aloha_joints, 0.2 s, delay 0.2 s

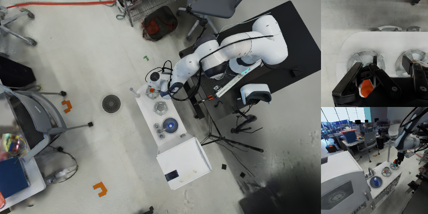R joints -6 72 -3 -89 25 154 -34, 573 -82 113, -8 15 -99, -5 99 15, 55. Camera 683 155 1511, -3 -8 -100, -92 40 0
[-0.103, 1.259, -0.058, -1.558, 0.438, 2.692, -0.597, 0.64]

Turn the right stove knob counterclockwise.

[-0.015, 1.276, -0.111, -1.669, 0.844, 2.827, -0.921, 0.64]
